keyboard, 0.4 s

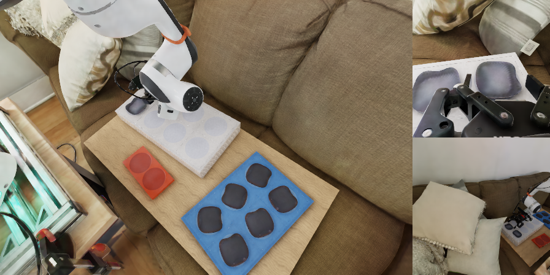R -275 608 599, -56 51 65, 76 0 65, 87. Camera 880, -9 86 50, 99 11 0

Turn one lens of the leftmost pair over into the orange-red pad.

> f2
